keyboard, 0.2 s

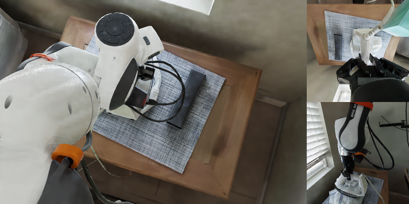R -65 969 245, 1 100 0, -96 1 29, 35. Camera 1142, 0 98 17, 100 0 0

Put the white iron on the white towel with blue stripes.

> a10 f20 w6 x35
